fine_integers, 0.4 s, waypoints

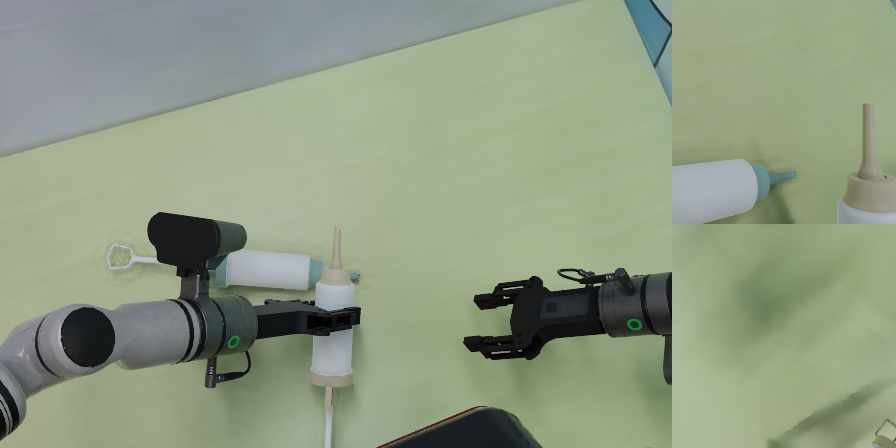R 201 -163 113, 31 71 -63, -70 62 34, 48. L 275 -17 105, -6 -69 -72, -54 -59 60, 42. Camera 125 43 1007, 26 -11 -96, -39 -92 0
20103,-16254,11271,-8163,22620,8206,4779,27546,-1653,10527,22846,-7060,2016,4197

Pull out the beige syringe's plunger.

20127,-16263,11286,-8140,22627,8203,4836,25405,-1058,7755,24755,-10590,376,31
